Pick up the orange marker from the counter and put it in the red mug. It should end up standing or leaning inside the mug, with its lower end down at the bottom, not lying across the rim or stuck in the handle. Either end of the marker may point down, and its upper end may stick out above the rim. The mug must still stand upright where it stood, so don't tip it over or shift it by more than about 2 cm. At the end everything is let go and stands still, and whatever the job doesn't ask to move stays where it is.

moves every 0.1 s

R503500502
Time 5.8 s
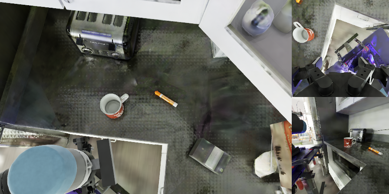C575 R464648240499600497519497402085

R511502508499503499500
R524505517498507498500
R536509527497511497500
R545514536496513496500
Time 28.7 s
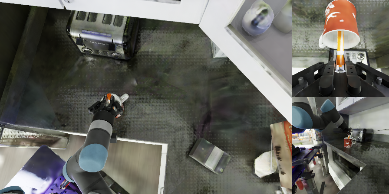C575 R463700303502561579400501502015

R500505499
R500504499
R500504499
R500503500
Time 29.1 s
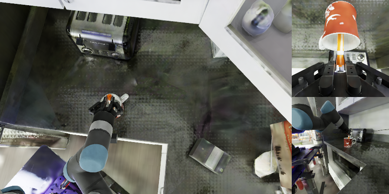C575 R463701302502561579400501502015

R500503500
R499503500
R500503499
R500503499
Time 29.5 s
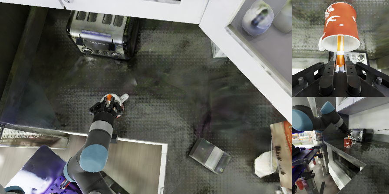C575 R463702302502561579400501502015

R500503499
R499503500
R499503500
R500503500
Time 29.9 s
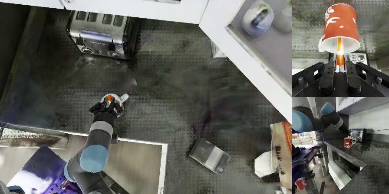C575 R463703302502561579400501502015

R500503499
R500503500
R500501500
hold
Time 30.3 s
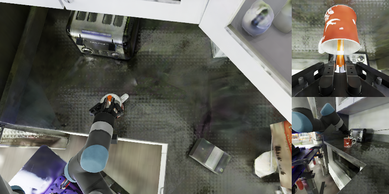C575 R463704302502561579400501502015

hold
hold
hold
R500500500500500500528
R500500500500500500528
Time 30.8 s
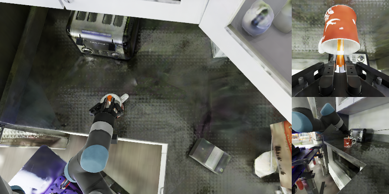C575 R463704302502561579400501502020

R500499500500500500536
R500499500500500500526
R500496498500500500518
R500494497500500500506
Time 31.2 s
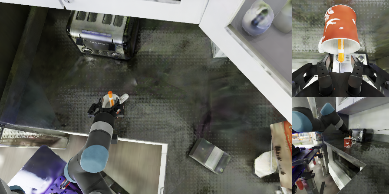C575 R463703302502561579400501502053

R500489495500500500508
R500487494
R500485492
R499485492
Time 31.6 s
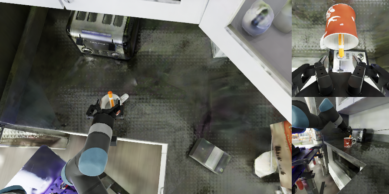C575 R463699300502561579400501502059

R499488494
R499488494
R500487493
R499485492
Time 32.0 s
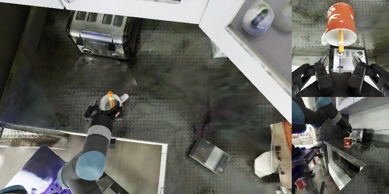C575 R463694297502561579400501502059

R499485492
R499489494
R500493496
R499498499
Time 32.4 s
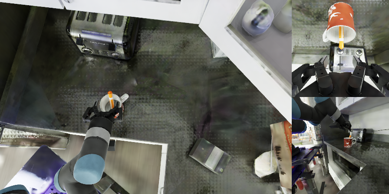C575 R463690296502561579400501502059

hold
hold
hold
hold
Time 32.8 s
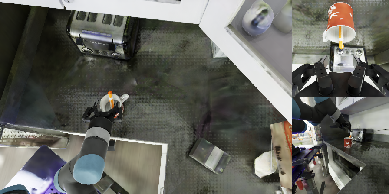C575 R463690296502561579400501502059

hold
hold
hold
hold
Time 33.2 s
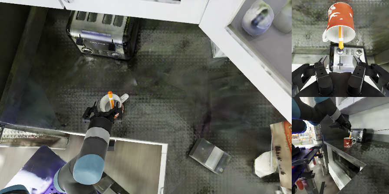C575 R463690295502561579400501502059

hold
hold
hold
hold
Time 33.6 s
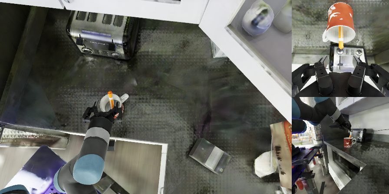C575 R463690295502561579400501502059

done
